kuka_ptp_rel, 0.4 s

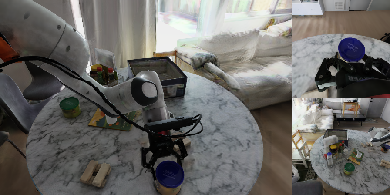R joints -16 51 -9 -84 -40 114 -51, 536 -400 33, -45 -56 -70, -78 62 1, 88. Camera 222 -531 569, 68 47 -57, 57 -82 0

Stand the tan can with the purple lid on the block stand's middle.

PTP_REL {A1 -0.11, A2 0.03, A3 0.00, A4 0.05, A5 -0.03, A6 -0.01, A7 -0.04}
GRIP(88.1)
